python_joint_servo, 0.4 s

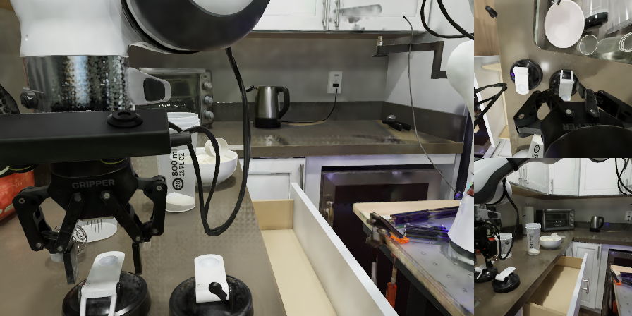R joints 19 33 1 -92 -1 124 102, 646 236 64, -2 -1 -100, 98 17 -2, 62. Camera 525 563 270, -6 -97 -25, -100 6 0
arm.servo_j([0.337, 0.584, 0.017, -1.598, -0.019, 2.167, 1.778])
arm.gripper.move(0.062)

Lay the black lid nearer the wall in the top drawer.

arm.servo_j([0.343, 0.613, 0.014, -1.603, -0.012, 2.222, 1.831])
